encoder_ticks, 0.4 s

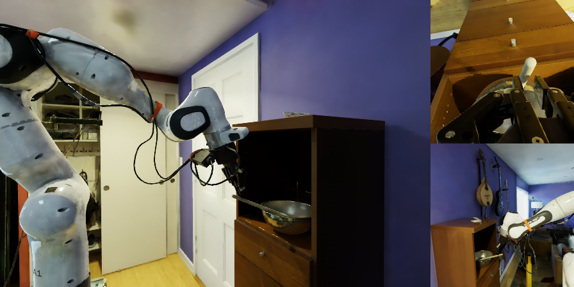R joints 0 -28 -7 -148 -4 143 3, 483 -60 368, 39 -4 -92, 10 99 0, 20. Camera 114 -625 533, 44 90 -1, 90 -44 0
2047,1735,1967,369,1997,3678,2082,20

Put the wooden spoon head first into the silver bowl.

2046,1734,1969,369,1994,3673,2083,39
